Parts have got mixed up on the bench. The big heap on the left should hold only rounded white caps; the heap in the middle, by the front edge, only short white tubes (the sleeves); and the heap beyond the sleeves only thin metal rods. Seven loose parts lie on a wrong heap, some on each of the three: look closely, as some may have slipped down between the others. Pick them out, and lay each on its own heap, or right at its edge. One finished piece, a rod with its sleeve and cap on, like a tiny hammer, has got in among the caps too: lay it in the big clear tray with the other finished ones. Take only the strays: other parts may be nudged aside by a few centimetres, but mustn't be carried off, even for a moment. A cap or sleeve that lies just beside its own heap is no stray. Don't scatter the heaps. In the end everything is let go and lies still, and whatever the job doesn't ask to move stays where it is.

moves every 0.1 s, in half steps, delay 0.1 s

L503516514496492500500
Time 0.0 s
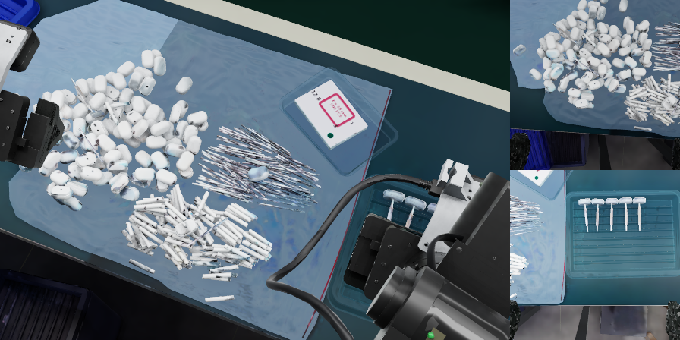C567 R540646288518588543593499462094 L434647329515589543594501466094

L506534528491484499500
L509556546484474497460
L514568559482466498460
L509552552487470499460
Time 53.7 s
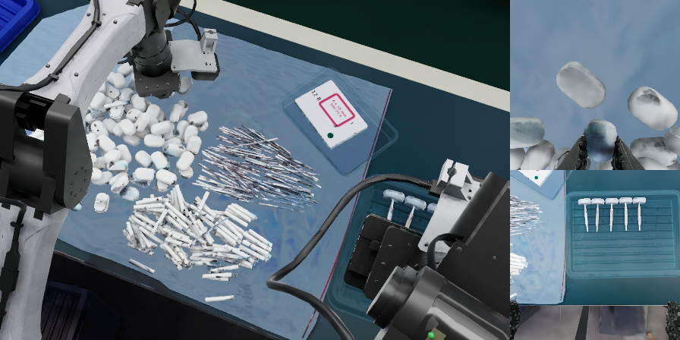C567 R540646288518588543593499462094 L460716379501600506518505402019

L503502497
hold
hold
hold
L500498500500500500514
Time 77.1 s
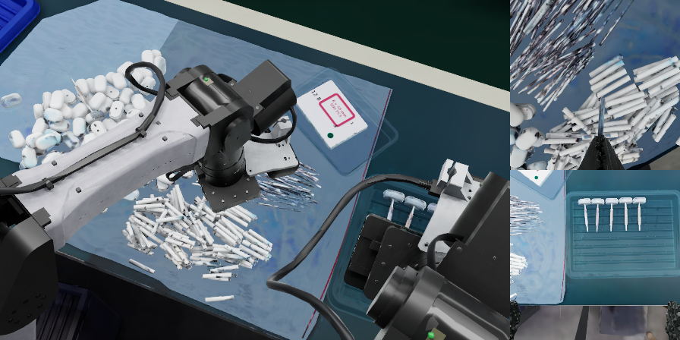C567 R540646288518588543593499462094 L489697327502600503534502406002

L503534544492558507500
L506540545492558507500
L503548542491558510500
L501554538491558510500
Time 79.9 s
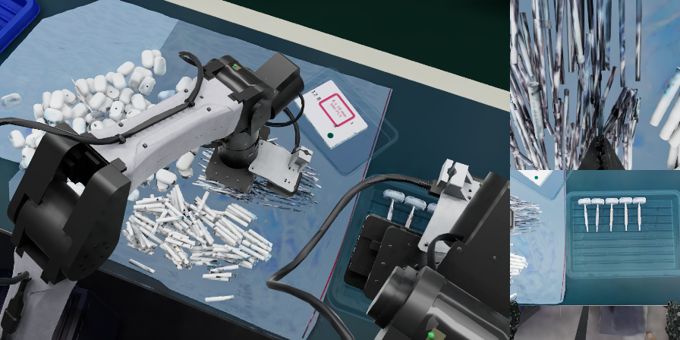C567 R540646288518588543593499462094 L492716339498600499466498406002

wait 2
L502502499500500500514
L502502499500500500512
L503502501500500500507
L505502507
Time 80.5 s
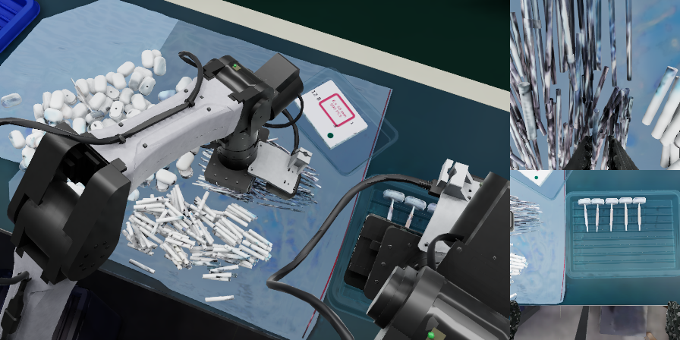C567 R540646288518588543593499462094 L491716338498600497466496406014

L505502507
L505502507
L505482507
L505460507
L513426512504502499500
L517392511503504501500
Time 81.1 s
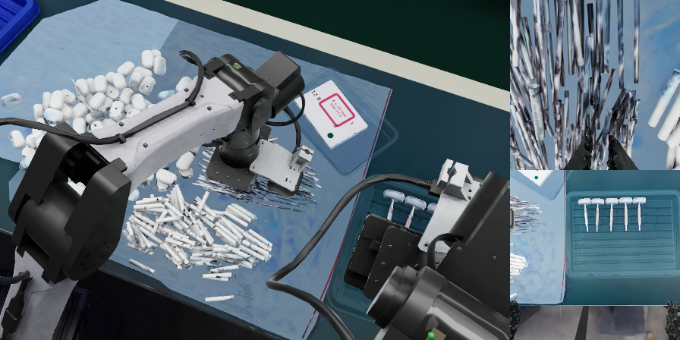C567 R540646288518588543593499462094 L493715340500600499466499406014

L522408509498506505500
L518444497491506510500
L511484483485506516500
L505498473483508517500
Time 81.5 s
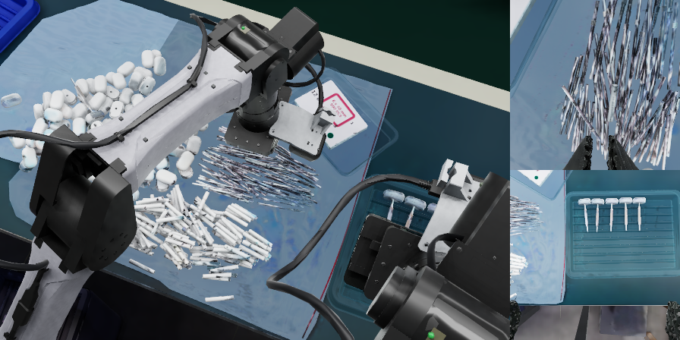C567 R540646288518588543593499462094 L501703349506600506466507406014

L498488467485506516500
L489484466488506513500
L483488466489504511500
L479496467491504510500
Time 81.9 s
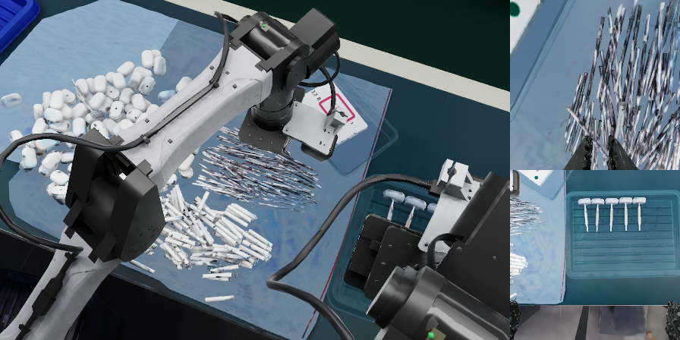C567 R540646288518588543593499462094 L505706350503600503464504407014

L482502468491504510500
L485502471493504509500
L495494481497504503500
L496494482
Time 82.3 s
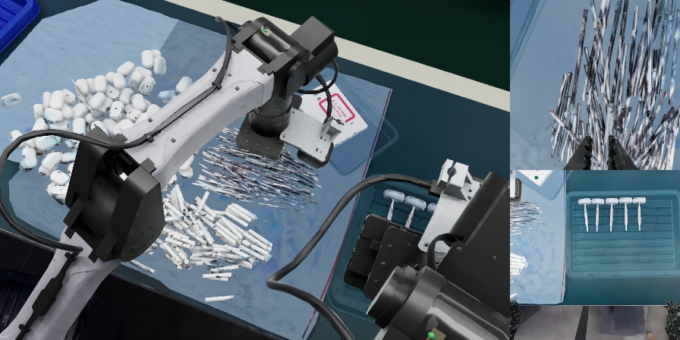C567 R540646288518588543593499462094 L503710348500600500463500407014

L495490481
L496482482
L496476482
L496472482
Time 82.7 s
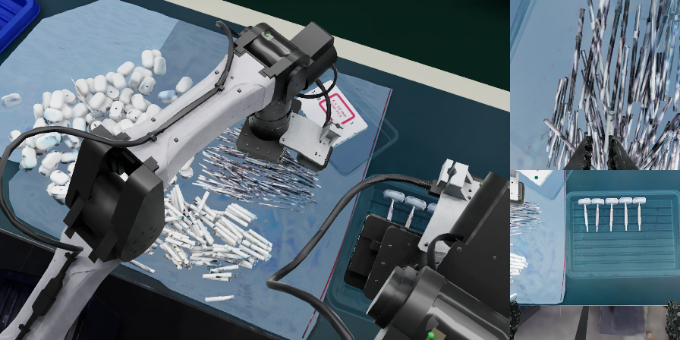C567 R540646288518588543593499462094 L503712348500600499463499407014

L495472481
L495472481
L495474481
L492474484
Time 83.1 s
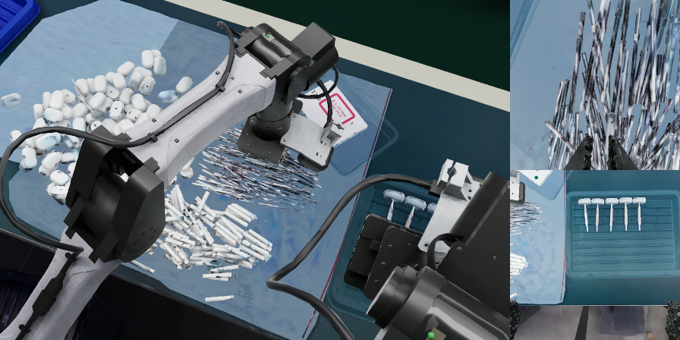C567 R540646288518588543593499462094 L503712348500600499462499407014

L491474486
L490476491
L494482496
L495492498
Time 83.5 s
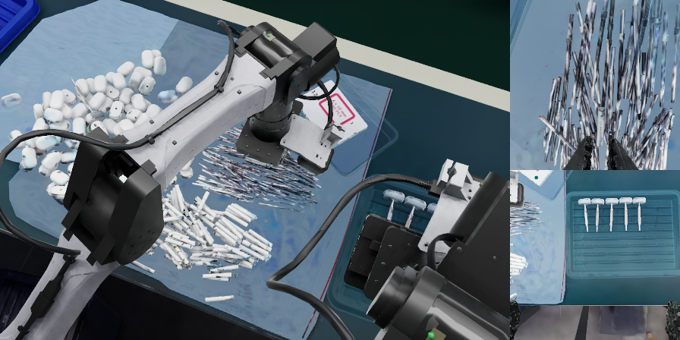C567 R540646288518588543593499462094 L503708346499600499462499408014

hold
hold
L501504502
L501504502
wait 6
L501514502
L501524502
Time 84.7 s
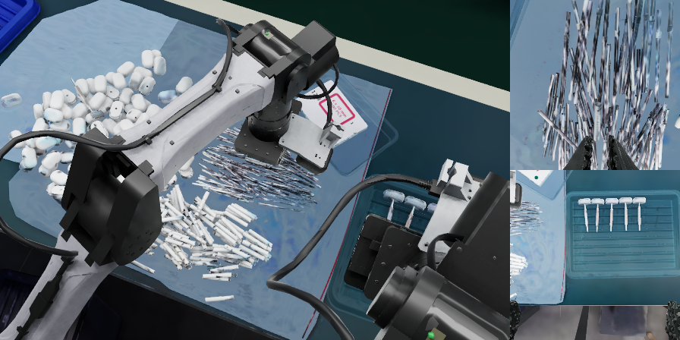C567 R540646288518588543593499462094 L502708346499600498462498408014

L503530503502498499500
L511528511505498496500
L515516516507498495500
L515508518508498493500
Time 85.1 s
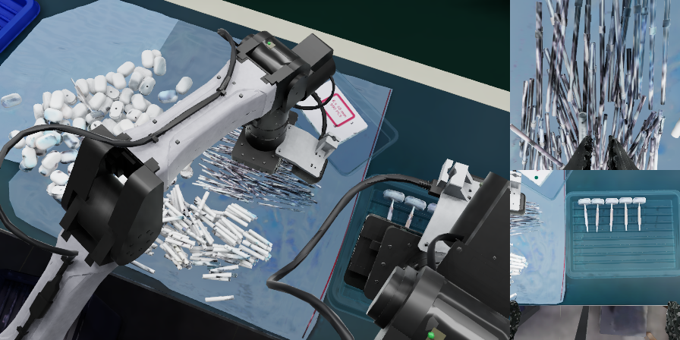C567 R540646288518588543593499462094 L501713344495600495462494408014

L515510516508498493500
L512514515507498495500
L512512515507498495500
L513508517509498495500
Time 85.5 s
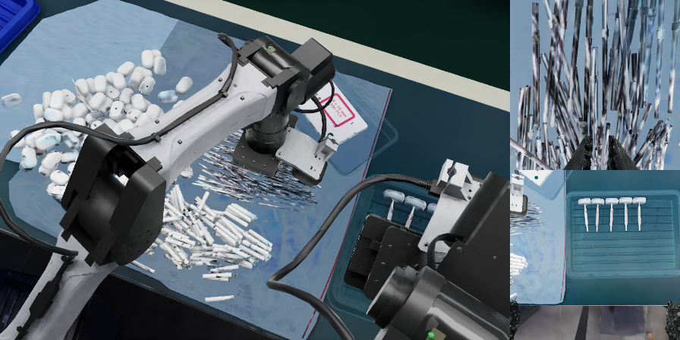C567 R540646288518588543593499462094 L501716344496600495462494408014

L511512513507498495500
L511512513507498495500
L511510513507498495500
L511510513507498495500
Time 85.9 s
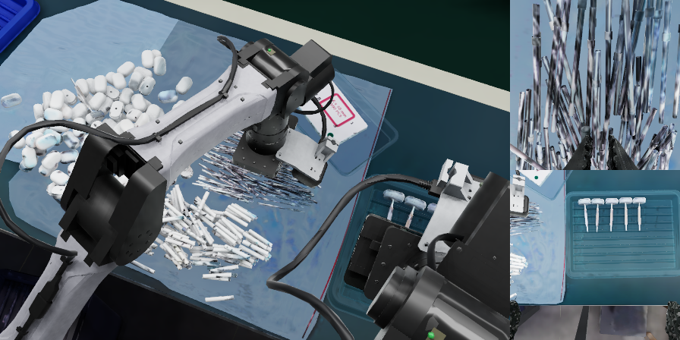C567 R540646288518588543593499462094 L501717344496600496462495408014

L511510513507498495500
L511510513505498496500
L511510513505498496500
L511510513505498496500
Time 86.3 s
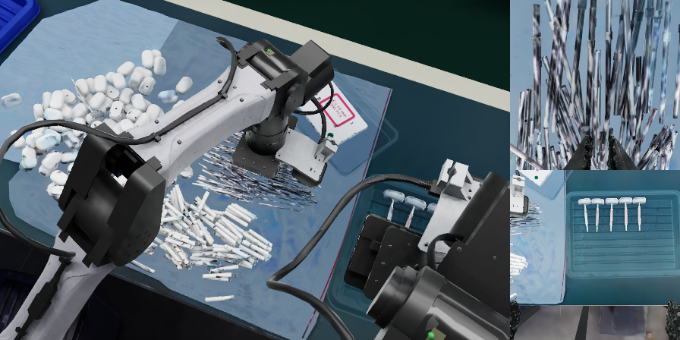C567 R540646288518588543593499462094 L501717344497600496462495408014

L511510513505498496500
L511510513505498496500
L509510512
L508510510
L508508510
L507508508
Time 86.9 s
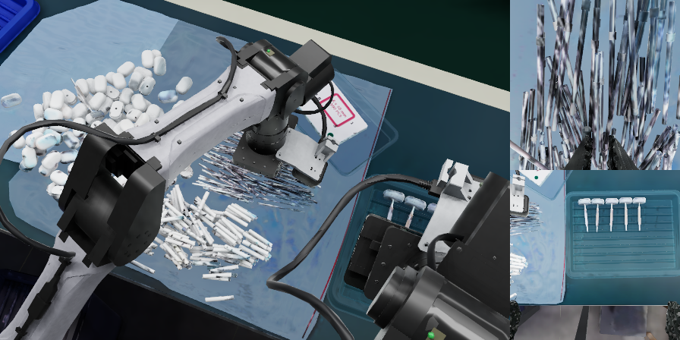C567 R540646288518588543593499462094 L501717345497600497462496408014

L507508506
L500508500
L492508490495498504500
L489508487493498505500
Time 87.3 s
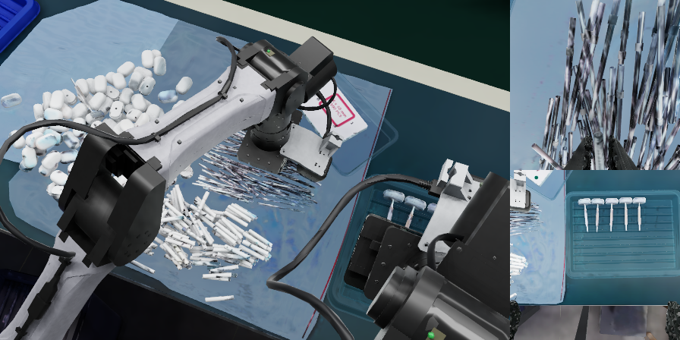C567 R540646288518588543593499462094 L503717347501600501462501408014

L491506488493498505500
L492504490495500504500
L492504490495500504500
L493502492495500504500
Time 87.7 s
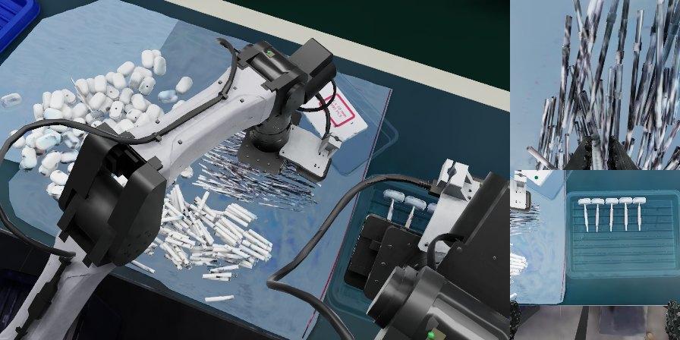C567 R540646288518588543593499462094 L503718347500600501462501407014

L493502492495500504500
L495502493
L499496496
L500494500
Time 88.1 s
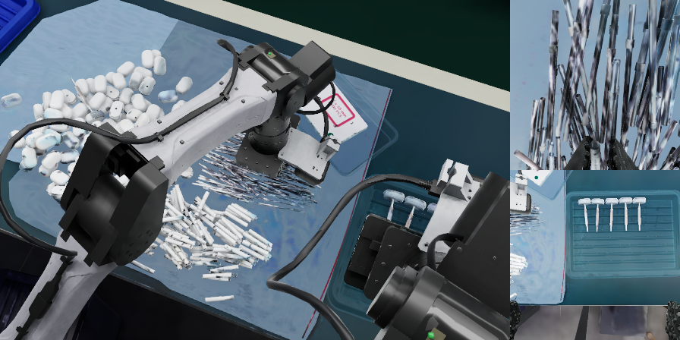C567 R540646288518588543593499462094 L502719346498600499462498407014

L503494501
L503494501
L503496503
L503496503
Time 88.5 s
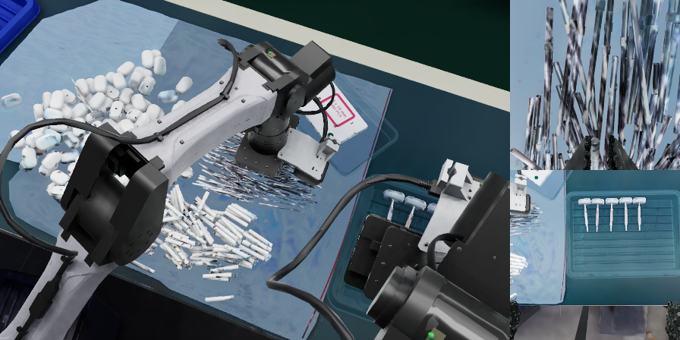C567 R540646288518588543593499462094 L502718345498600498462497407014

L503496503
L503496503
L503498501
hold
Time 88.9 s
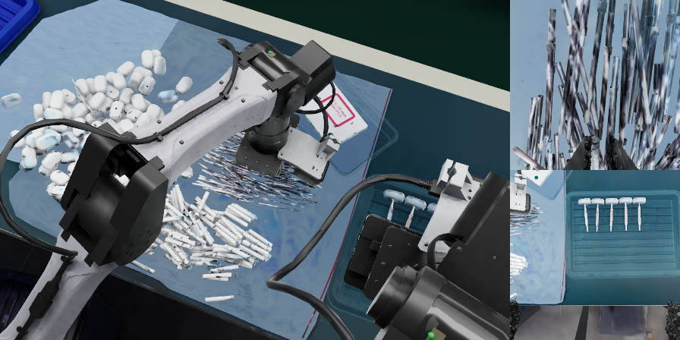C567 R540646288518588543593499462094 L502718346498600498462498407014

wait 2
L501494502
L501490504
L501490504
L502490506
L499498503500500500495
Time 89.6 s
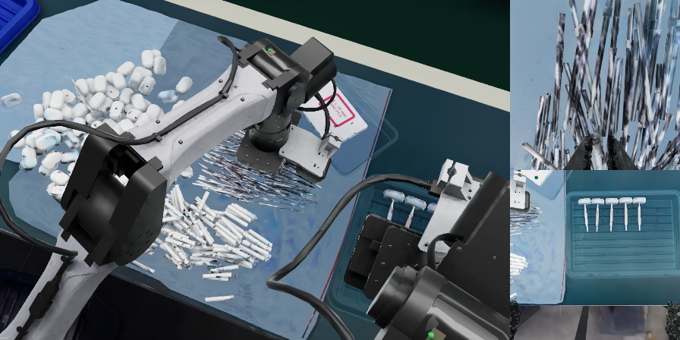C567 R540646288518588543593499462094 L503717346499600499462499407014

L497502499499500503495
L497506497
L495506498
L496504500
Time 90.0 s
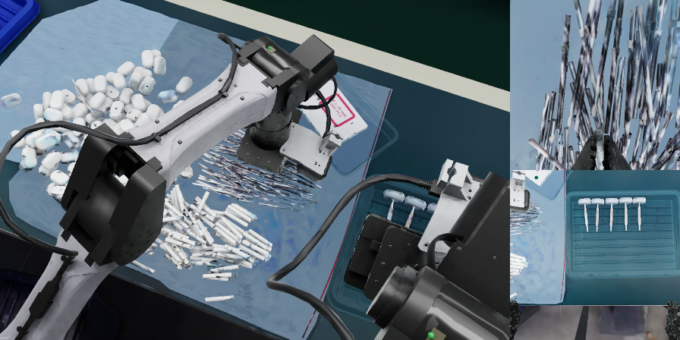C567 R540646288518588543593499462094 L503716346499600499462499407008

L497504499
hold
hold
L498502501
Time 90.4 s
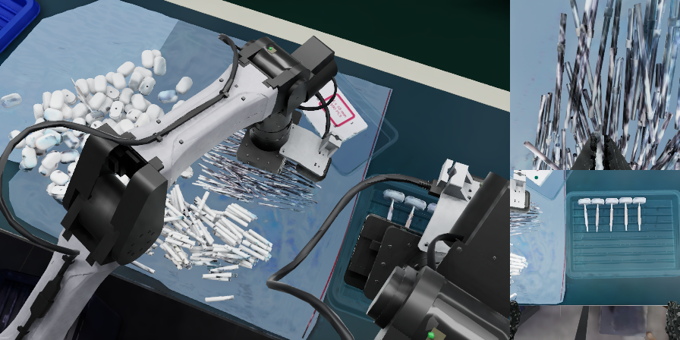C567 R540646288518588543593499462094 L503717346499600499462498407008

L498504501
L498508501
L498510501
L498510501
L498510501
L498510501
L498510501
L498510501
L498510501
L500508500
L500508500
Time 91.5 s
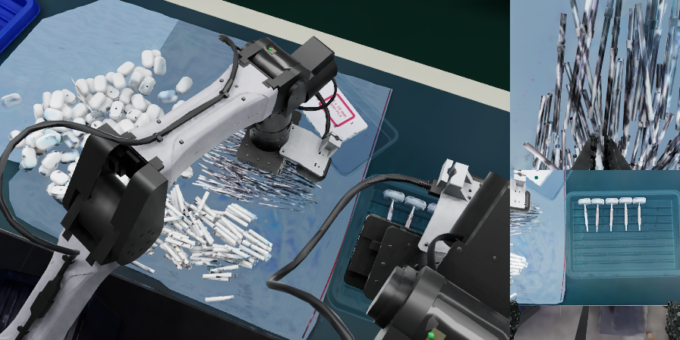C567 R540646288518588543593499462094 L503717346499600499462498407008

L497506499
L497506499
L497506499
L499506498
L499506498
L497506499
L497506499
L497506499
L497498499
L497492499
L500488500
L501486502
L499486503
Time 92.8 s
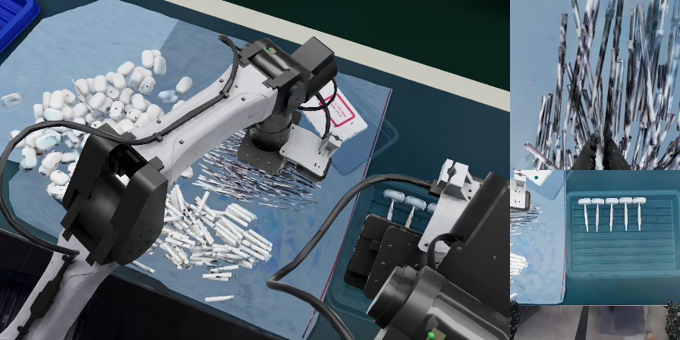C567 R540646288518588543593499462094 L503717346499600499462499407008

L499486503
L501486502
L501486502
L501486502
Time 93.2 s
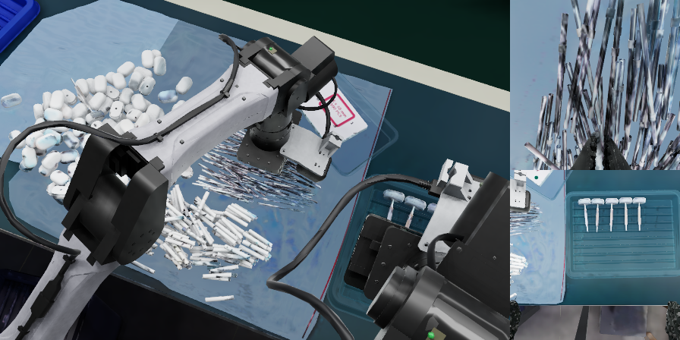C567 R540646288518588543593499462094 L503717346498600499462498407008

L501486502
L500488500
L500488500
L500490500
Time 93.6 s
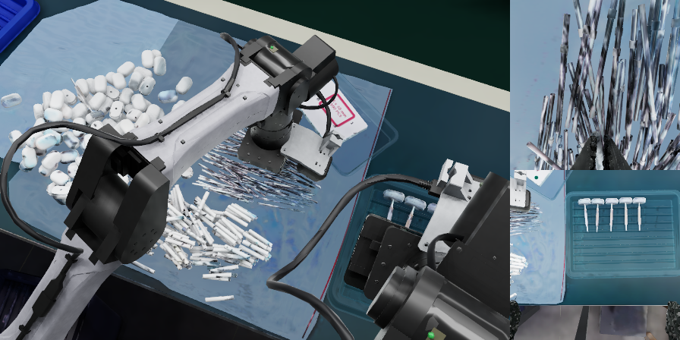C567 R540646288518588543593499462094 L503717347498600498462498407008

L501490502
L501494502
hold
hold
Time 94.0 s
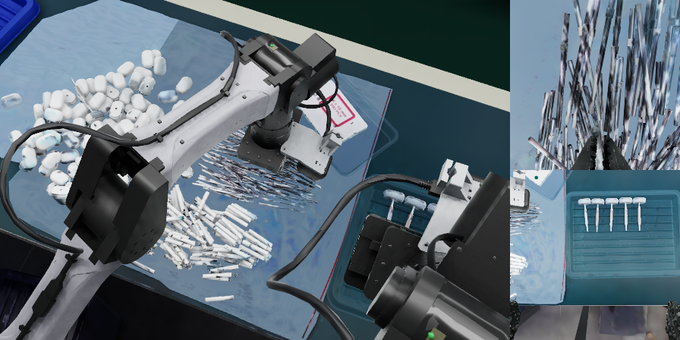C567 R540646288518588543593499462094 L503716347498600498462498407008

hold
hold
L501500504500488500500
L500502506502474499500
L500504504500476500500
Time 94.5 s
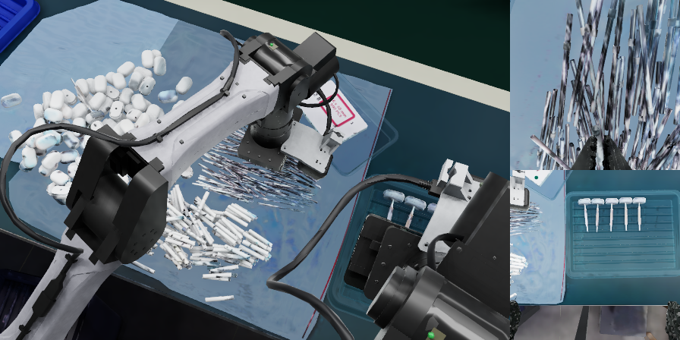C567 R540646288518588543593499462094 L503715347499600499465499406008

L498510501500482500500
L500514500500490500500
L498518501498492501500
L498522501
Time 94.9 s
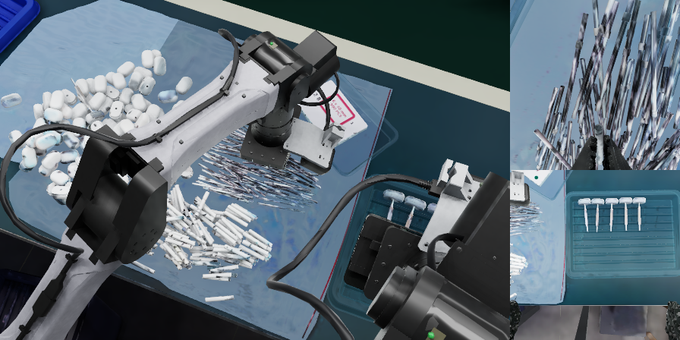C567 R540646288518588543593499462094 L503715347499600499470499404008

L500524500
L500526500
L498528501
L498526501
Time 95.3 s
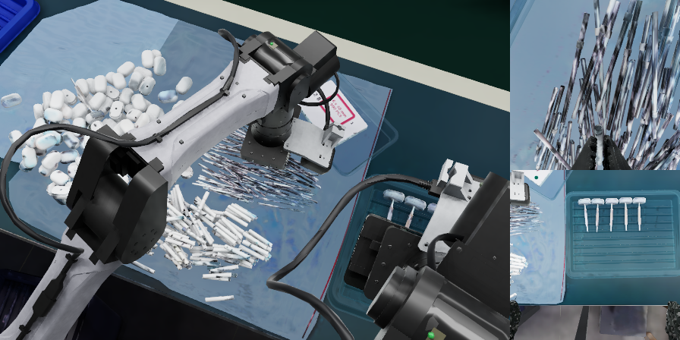C567 R540646288518588543593499462094 L503715347498600499471498404008

L500526500
L501522504
L501522504
L501522504
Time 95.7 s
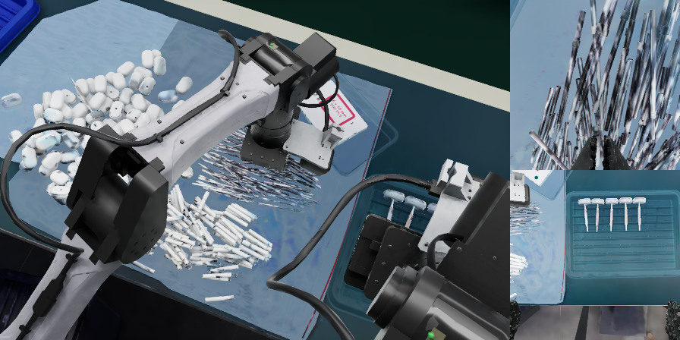C567 R540646288518588543593499462094 L503715347498600498471498404008

L501520504
L501514504
L501508502
L498506501
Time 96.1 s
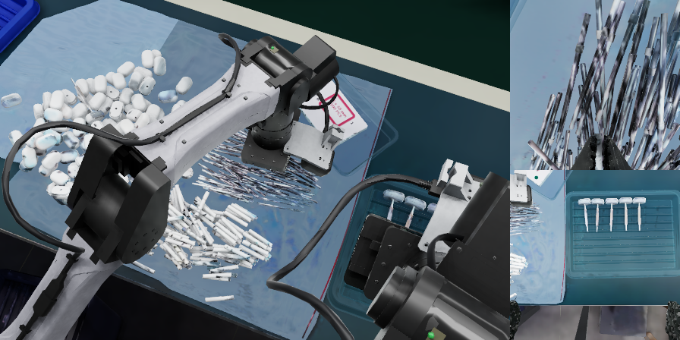C567 R540646288518588543593499462094 L504717347499600499472499404008

L497506497
L497504497
L496502495
L497498497
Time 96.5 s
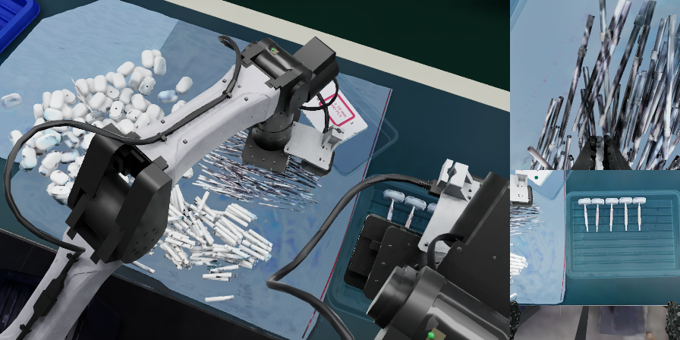C567 R540646288518588543593499462094 L504718347499600499473499404008

L497496497
L497496497
L497498497
L497498497
L497498497
L497498497
L497498497500500500495
L497498497500500500495
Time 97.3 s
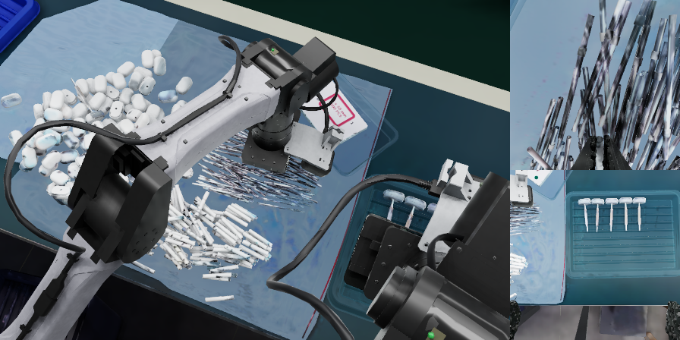C567 R540646288518588543593499462094 L504719347499600499473499404007

L497496499500500500495
hold
hold
L499488498500500500507
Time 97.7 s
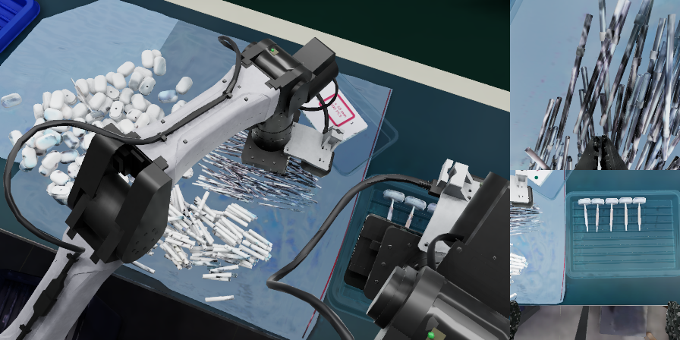C567 R540646288518588543593499462094 L504719347499600499473498404005

L499480498
L499470498
L499458498
L501458502
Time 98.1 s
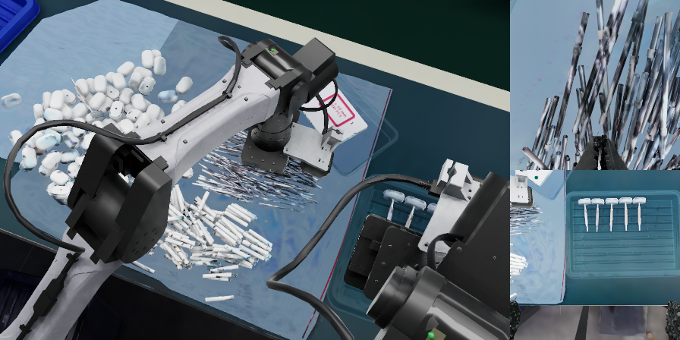C567 R540646288518588543593499462094 L503718347498600498473497404005

L507462506
L510470509505502496500
L510474509505502496500
L512476510507502495500
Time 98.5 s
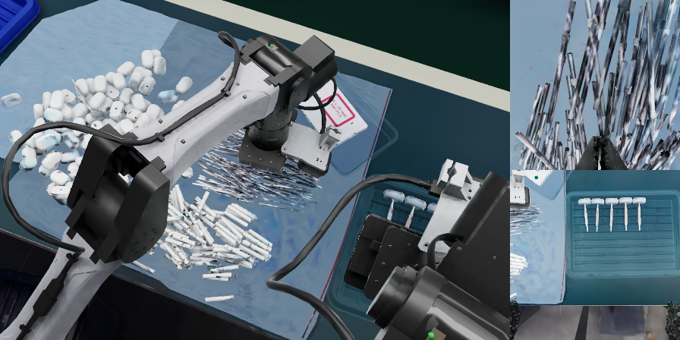C567 R540646288518588543593499462094 L502716345496600496473495404005

L513476512506502493500
L512482510507500495500
L509486507
L506492504
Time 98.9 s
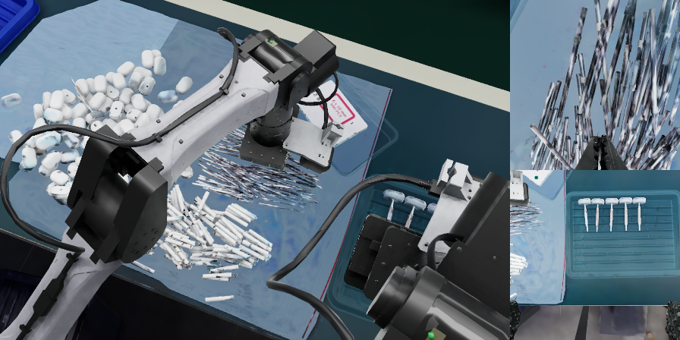C567 R540646288518588543593499462094 L503714347498600498473497404005

L503496501
hold
hold
hold
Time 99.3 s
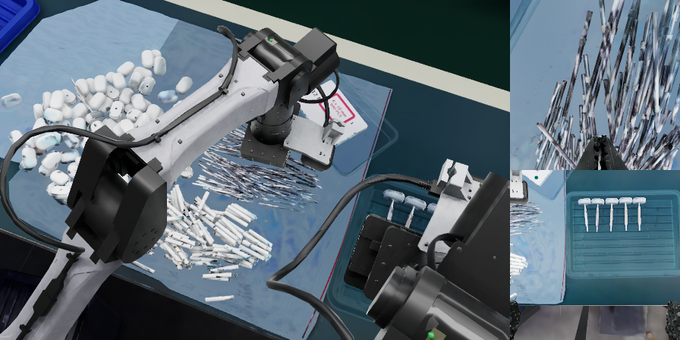C567 R540646288518588543593499462094 L503713347498600499473498404005

L500474500
L499448498
L487436483500484500500
L471446464497468503500
L452470439491454505500
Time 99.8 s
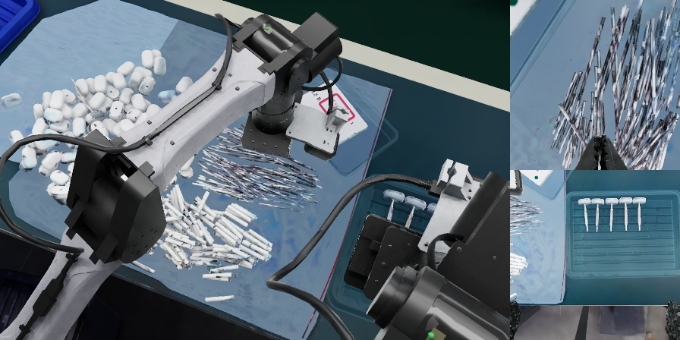C567 R540646288518588543593499462094 L504706348500600501476501403005

L448462434498446501500
L454460440505444496500
L469466452512442491500
L478480457514442491500
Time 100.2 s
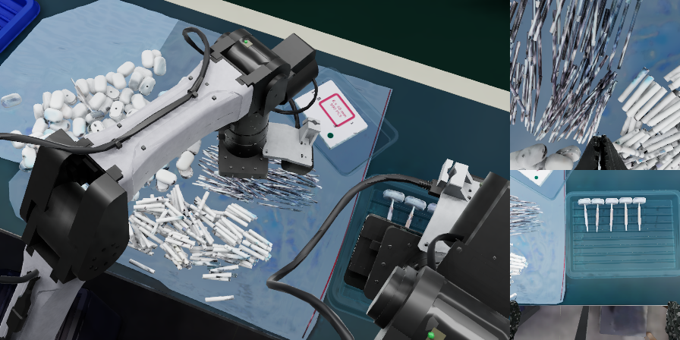C567 R540646288518588543593499462094 L492703335494600494501494400005

L476492453512442491500
L477500451512442491500
L479502455514444491500
L493498475514456491500
